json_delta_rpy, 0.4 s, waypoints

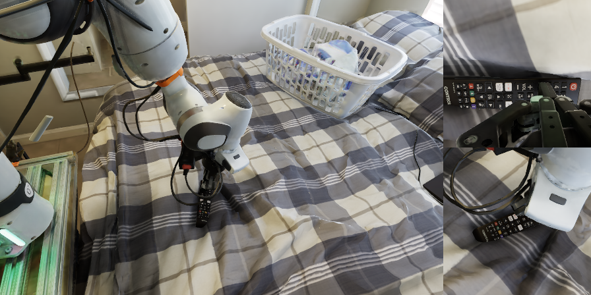R 472 0 97, -24 5 -97, 36 93 -3, 1. Camera 334 -479 787, 26 65 -71, 94 -34 3

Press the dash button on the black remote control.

{"arm": {"position": {"x": 0.5, "y": -2.8, "z": -2.7}, "rotation": {"roll": -1.0, "pitch": -0.1, "yaw": -0.6}, "grip": 0.00}}
